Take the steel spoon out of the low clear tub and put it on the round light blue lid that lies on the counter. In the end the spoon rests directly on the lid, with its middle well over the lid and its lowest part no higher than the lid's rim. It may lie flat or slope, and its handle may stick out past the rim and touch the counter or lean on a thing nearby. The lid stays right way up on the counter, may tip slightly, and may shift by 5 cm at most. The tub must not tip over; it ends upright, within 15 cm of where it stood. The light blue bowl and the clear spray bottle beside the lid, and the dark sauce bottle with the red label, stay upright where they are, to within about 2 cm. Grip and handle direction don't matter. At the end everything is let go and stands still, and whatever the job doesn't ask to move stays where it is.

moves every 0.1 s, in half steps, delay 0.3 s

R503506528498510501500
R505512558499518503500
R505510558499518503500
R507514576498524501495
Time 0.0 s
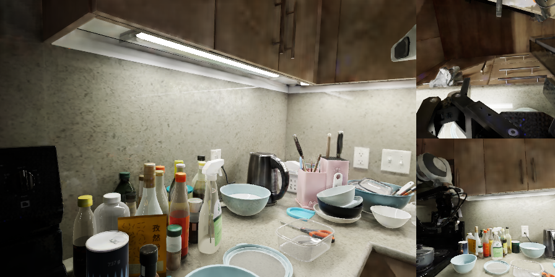C505 R578520316515599506424515436088e649452225

R507512587498526501495
R507512599498530501495
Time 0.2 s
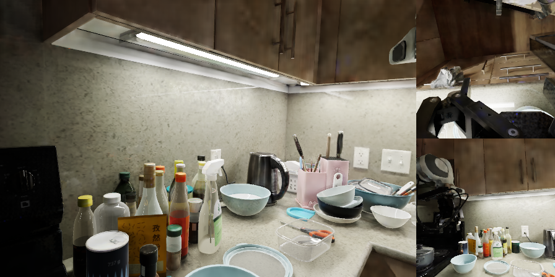C505 R578521319514599505422514439088e648451225

R505508584498526501500
R504508587498526501500
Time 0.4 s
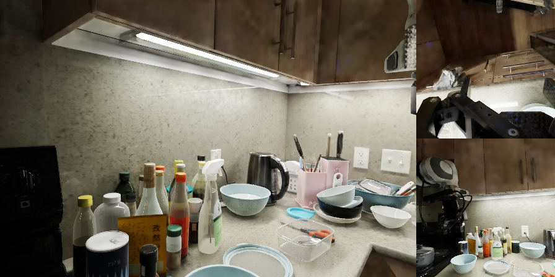C505 R579523325513599504418513444084e644448228

R504510591498528501500
R505512600499532503500
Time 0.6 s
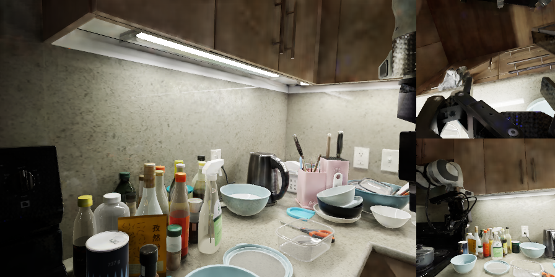C505 R580525331513599502414512450084e640446232

R505508584498526501500
R504512587498526501495
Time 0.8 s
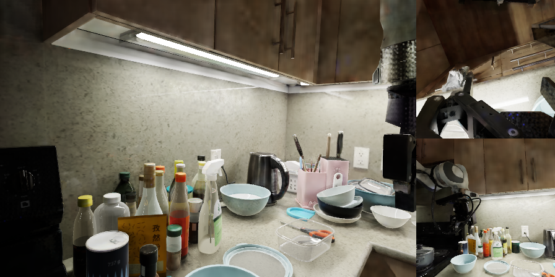C505 R580526336512599501411511455084e637443236

R504512591500528500495
R506516602500530500495
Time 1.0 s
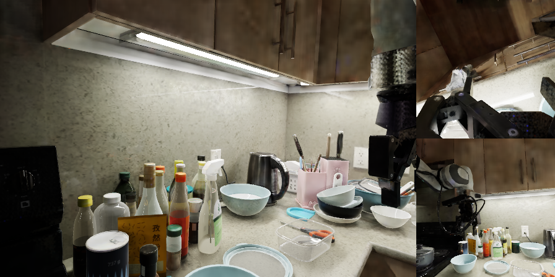C505 R581527342511599500408510461084e634441240

R507512585500524500500
R507516587498526501500
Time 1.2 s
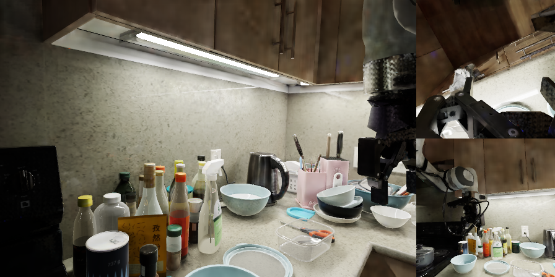C505 R581528347510599499406509467079e632440245

R505516593498528501500
R507518604498532501500
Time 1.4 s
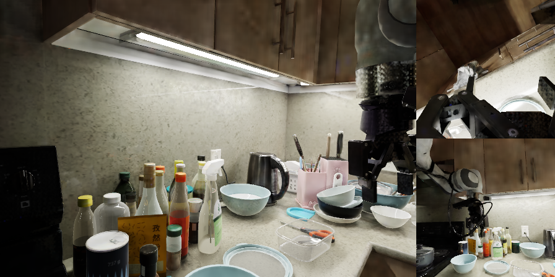C505 R582529352510600498404509472078e630439249

R506514586498526501500
R506518590498526501495
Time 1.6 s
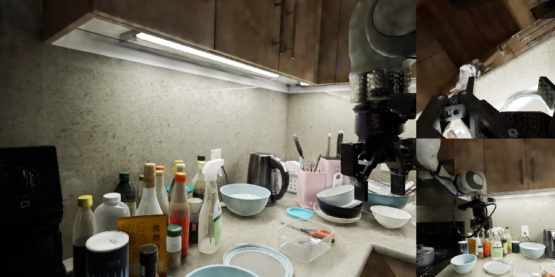C505 R582531357509600497403508477078e628438254

R505522593498528501495
R506524602498530501495
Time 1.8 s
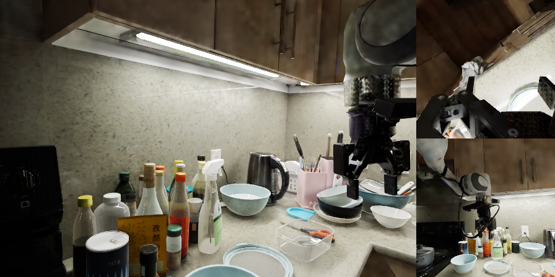C505 R583533363508600496401507484078e626437259

R506520583498524501500
R507522587498526501500
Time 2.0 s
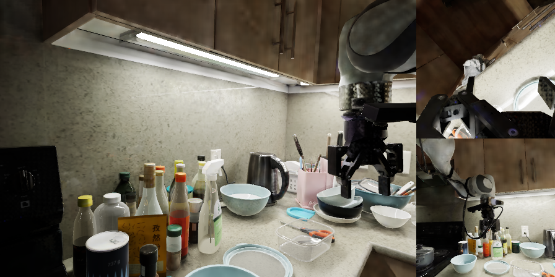C505 R583535370507600495401506492073e624437267

R504524591498528501500
R505526600499532503500
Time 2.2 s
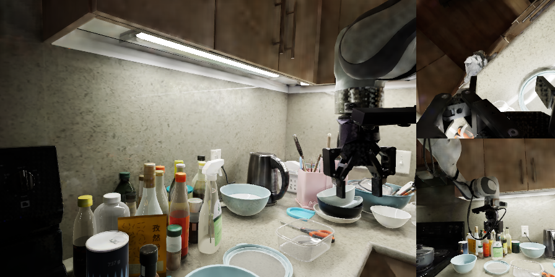C505 R584537376506600494400506498073e622437272

R505522584499526503500
R504526587499526503494
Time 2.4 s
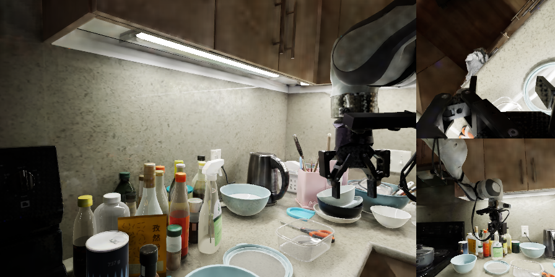C505 R585539381505600493400505504073e621438278

R503528589498530504494
R501532598499532506500
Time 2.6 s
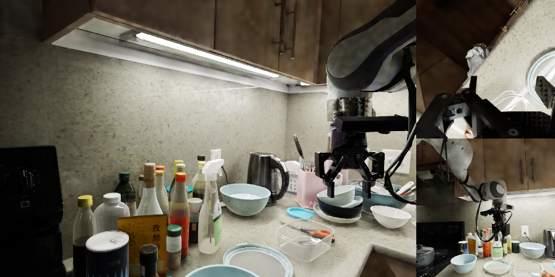C505 R585541387504600493401505511073e620439283

R498526581499526506500
R500530584499528506500
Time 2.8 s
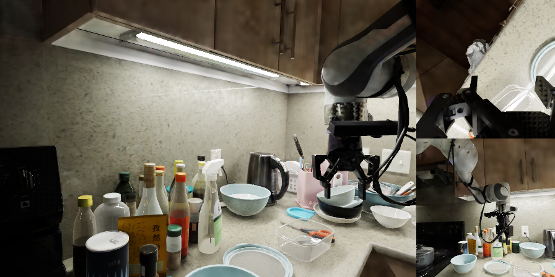C505 R586543392504600492402505517067e619440289

R499532587499530506500
R500536596499532506500
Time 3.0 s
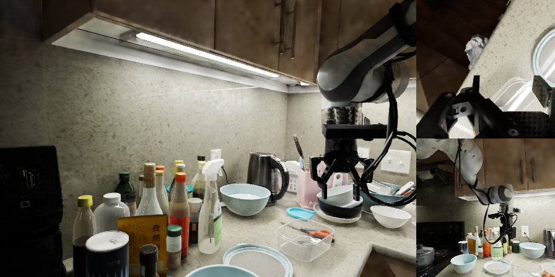C505 R587546398502600492403504524067e618442294

R500530580499526506500
R501534582498526504495
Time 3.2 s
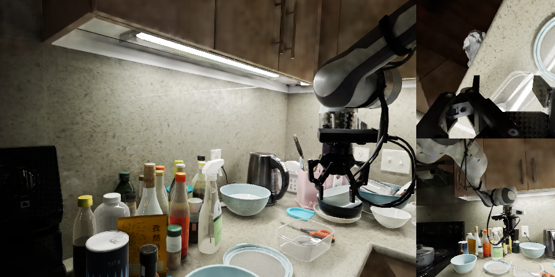C505 R587548403501600491405504530067e617444299

R501538586499530506495
R500540592499532506500
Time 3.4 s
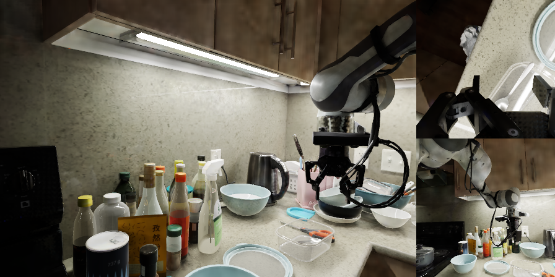C505 R587551408500600491407503536067e617446304

R499534578499526506500
R500534573499524506500
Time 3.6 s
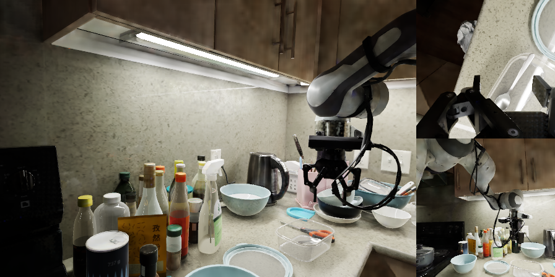C505 R588553412499600491408503540064e616448307

R498530562498522504500
R499526557498520504500
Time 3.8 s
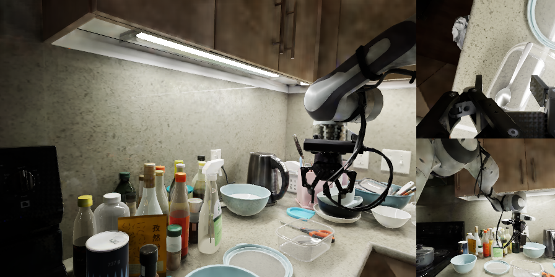C505 R588557418497599490412502547062e616452313

R500520549498518504500
R499516540498516504500
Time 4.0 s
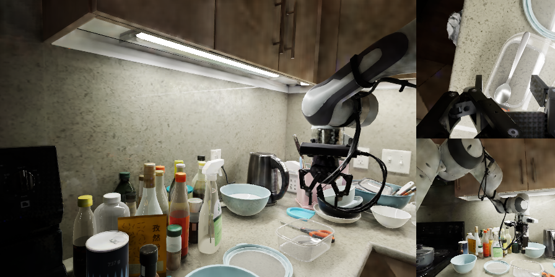C505 R588559421496599490414502550062e615454316

R499512533498514504500
R499508529498512504500
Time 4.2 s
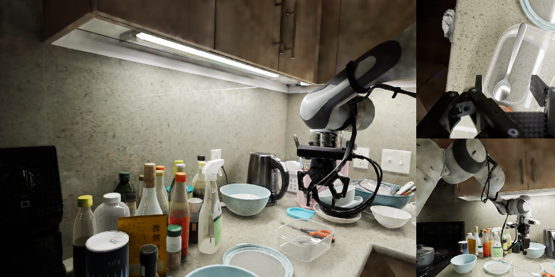C505 R588561425495599490416501554062e615457319

R500506526498510504500
R500506523498510504500
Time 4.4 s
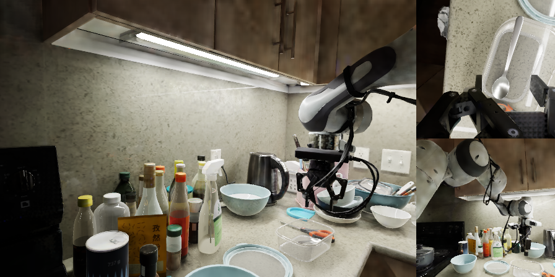C505 R588563428495599491418501557062e615459322

R500506523497510502500
R500504519497510502500
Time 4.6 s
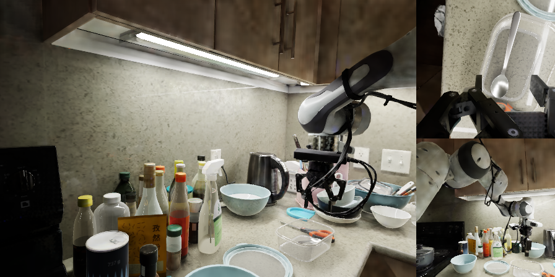C505 R588564429494599491419500559062e615461323

R499502514497508502500
R500498507497506502500
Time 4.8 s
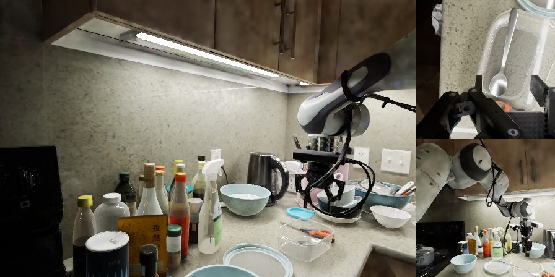C505 R588565431493599491420500560062e615462324

R500496504
R501494502
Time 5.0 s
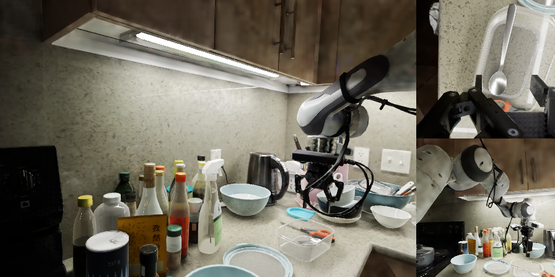C505 R588565431493599491420500561062e615462325

R501494502
R501494502
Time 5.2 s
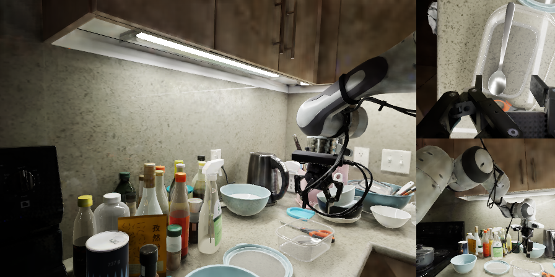C505 R588566432493599491421500561062e615463325

hold
hold
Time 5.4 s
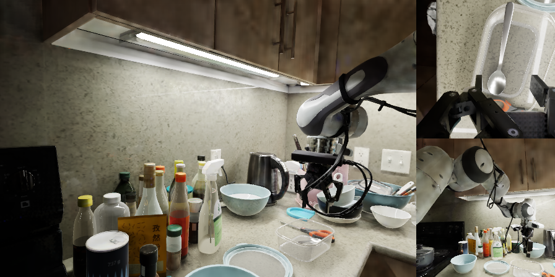C505 R588565432493599491421500562062e615463325

hold
hold
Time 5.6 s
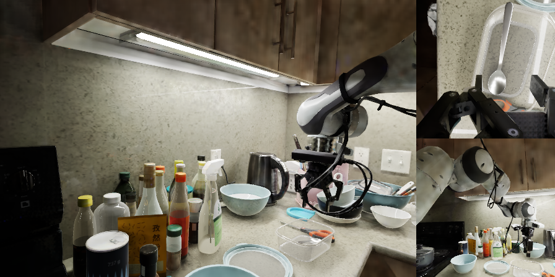C505 R588565432492599490422500562062e615463326

hold
hold
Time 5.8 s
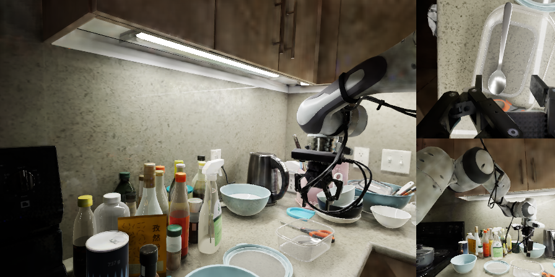C505 R588565432492599490422500562062e615464326

hold
hold
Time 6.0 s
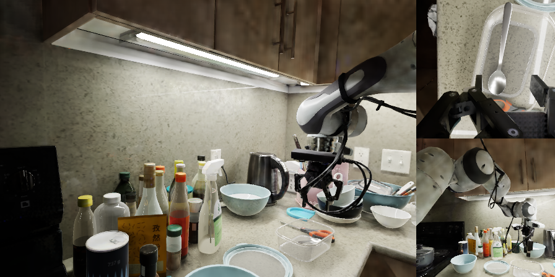C505 R588565432492599490422500563062e615464326

R490526492500502500475
R479554485500506500475
R479552485502506499478
R477570486504508500487
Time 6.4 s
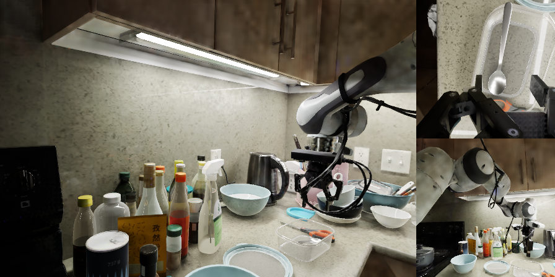C505 R588565432492599490422500563061e615464326

R478580488504510500500
R481576488504510500500
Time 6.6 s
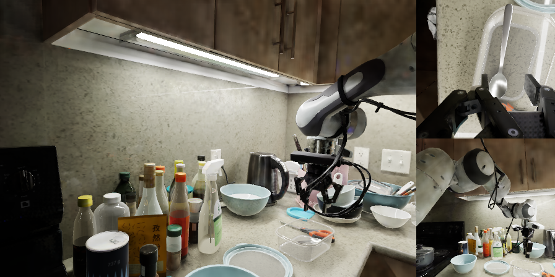C505 R587569431492599488423502564039e614465327

R485576491504508500500
R487572494507504500500
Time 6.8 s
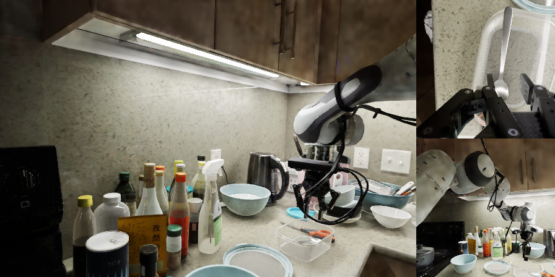C505 R586574430492599488425502566036e613466328

R490560495507502500500
R492550495507502500500
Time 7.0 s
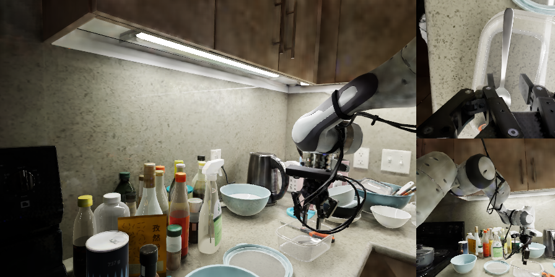C505 R585580429492599488426502567036e612467329

R493536497
R493526497
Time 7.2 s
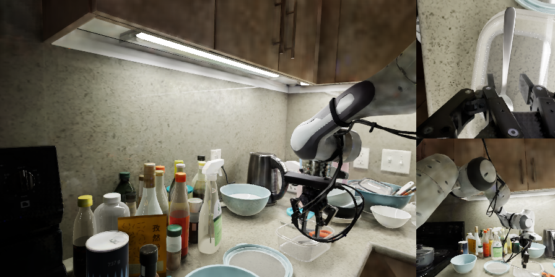C505 R584584429492599488427502568036e612469330

R492518498
R493512500
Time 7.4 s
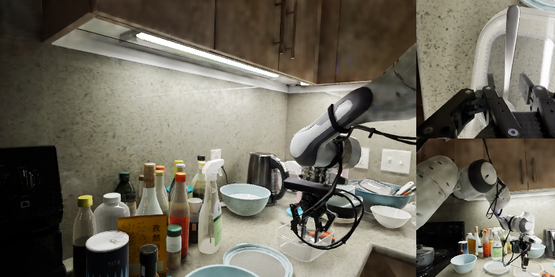C505 R584588428492599488427502568036e612470330

R493508500504500500464
R494506499504500500464
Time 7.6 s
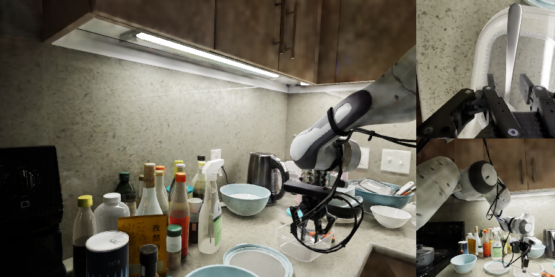C505 R584590428492599488427502568036e611470331

R494506499506500501467
R496506500506500501477
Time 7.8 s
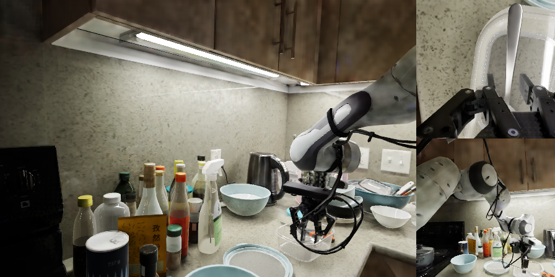C505 R584590428492599488427502568033e611471331

R496506500504500500487
R496506498504498500491
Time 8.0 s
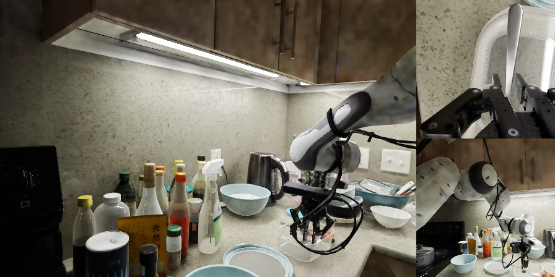C505 R584590428492599488427502568018e611471331

R497504495504498500491
R499504494502498499491
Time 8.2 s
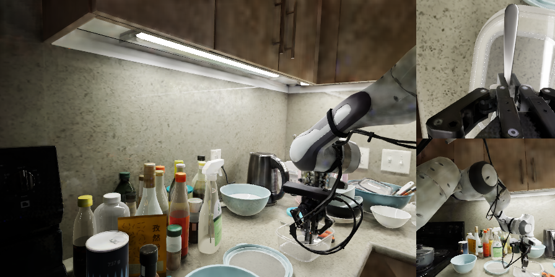C505 R583590429492599489427501569009e611471331

R499504491
R501504490
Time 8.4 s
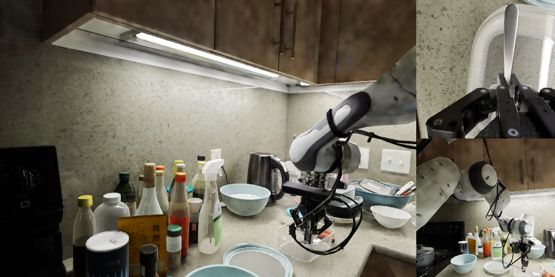C505 R583590429491599490427500569009e611470331

R502504492
R503504493
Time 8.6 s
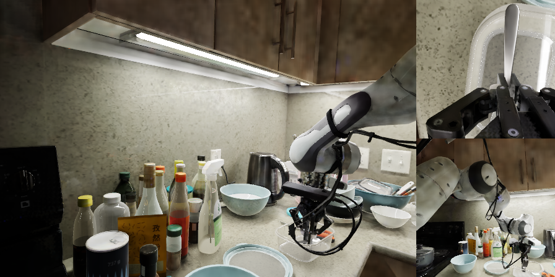C505 R583590429491599491427500569009e611470331

R503484493
R501462494
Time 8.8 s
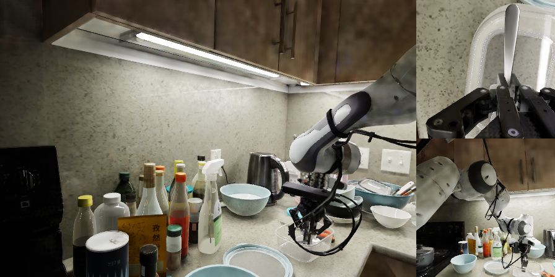C505 R583590429491599491427500568009e611470330

R491418489
R480374486
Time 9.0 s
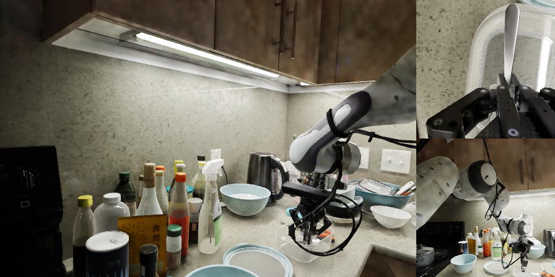C505 R582590429491599491427500568009e611470330

R452352471
R430350458
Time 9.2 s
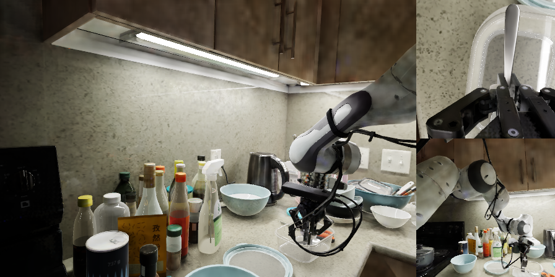C505 R582589428491599491427500568009e611469329

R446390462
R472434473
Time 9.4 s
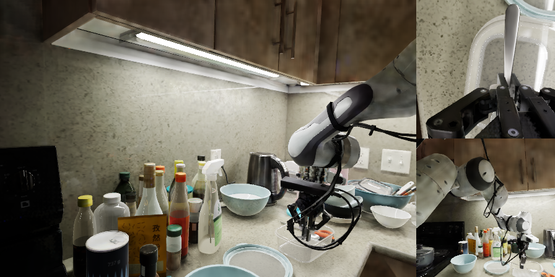C505 R579581427491599491426499568002e610465326

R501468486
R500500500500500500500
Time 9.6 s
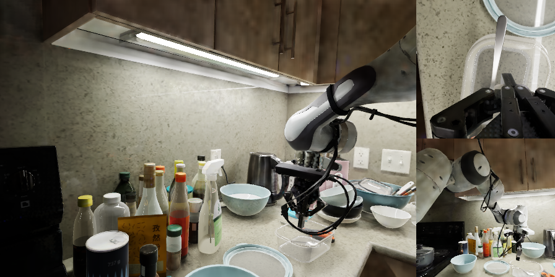C505 R572571424490599492426498567000e609462323

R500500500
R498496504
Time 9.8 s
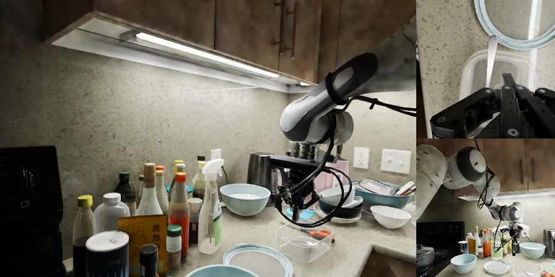C505 R570569422490599492426499567000e609460321

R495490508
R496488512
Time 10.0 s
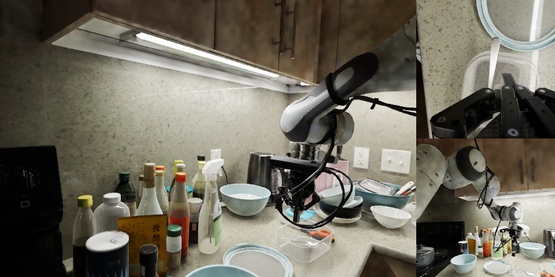C505 R570570421491599491426499567000e609460321

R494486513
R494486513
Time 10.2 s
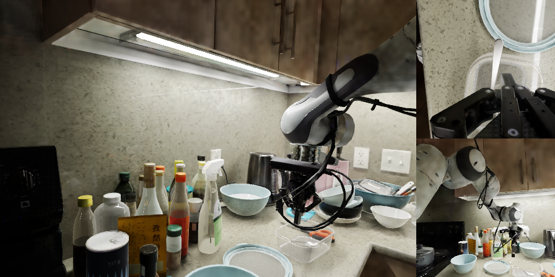C505 R571571421491599490426500567000e609460321

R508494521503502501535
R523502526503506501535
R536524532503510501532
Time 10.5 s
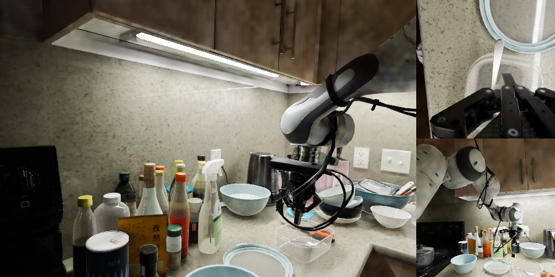C505 R570570421491599490426500567000e609460321

R543546535502514499523
R534572529502514499513
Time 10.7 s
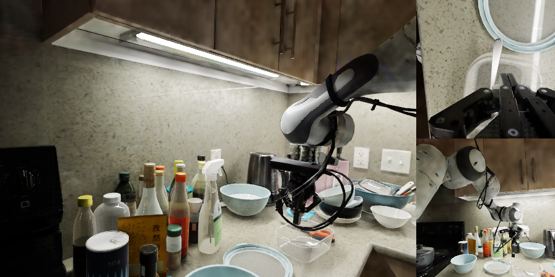C505 R571570422491599491426499568013e609460321

R521588522502512499500
R507582515500508500500
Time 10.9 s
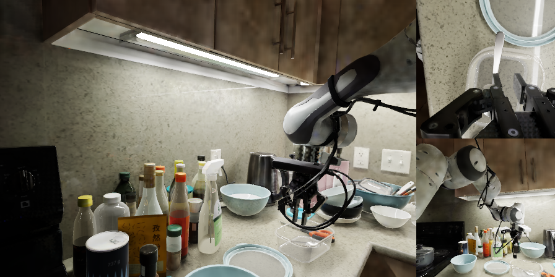C505 R573571423491599492428499569027e610460321

R499570510
R495550510
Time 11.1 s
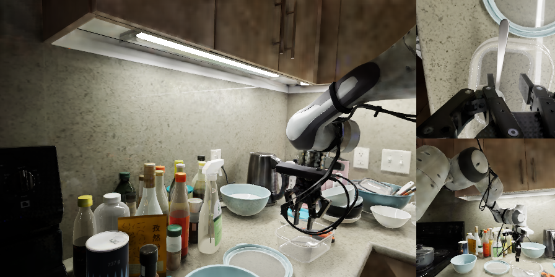C505 R577578425491599492430499572035e610462324

R492534510
R492520510
